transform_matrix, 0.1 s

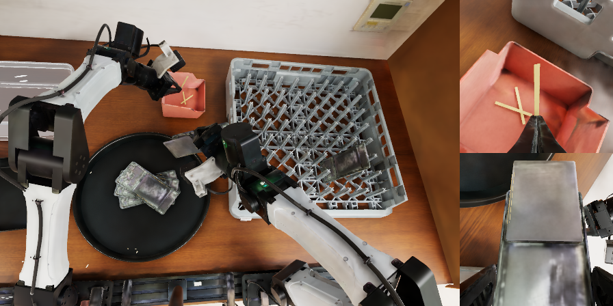R 333 -56 157, 67 41 -62, 36 54 76, 73. L 534 25 87, 22 -72 -66, -86 -46 21, 1. Camera 48 -12 760, 39 -15 -91, -3 -99 15
right matrix: -0.647 0.365 0.670 0.333 0.732 0.543 0.411 -0.056 -0.214 0.756 -0.618 0.157; gripper: 0.073
left matrix: 0.454 -0.865 0.215 0.534 -0.529 -0.456 -0.715 0.025 0.717 0.211 -0.665 0.087; gripper: 0.001

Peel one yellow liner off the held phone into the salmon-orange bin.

right matrix: -0.647 0.366 0.669 0.333 0.732 0.544 0.410 -0.056 -0.213 0.755 -0.620 0.157; gripper: 0.054
left gripper: 0.000
